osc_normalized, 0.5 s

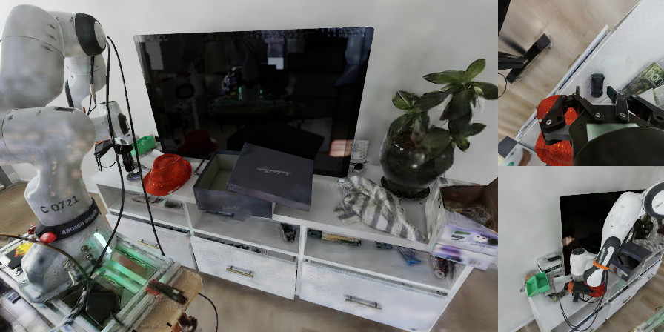R 396 389 46, -3 -2 -100, 62 79 -3, 67. Camera -167 -636 695, 71 45 -54, 50 -86 -6

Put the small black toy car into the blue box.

[0.000, 0.001, -0.076, -0.008, -0.002, 0.004, -0.55]
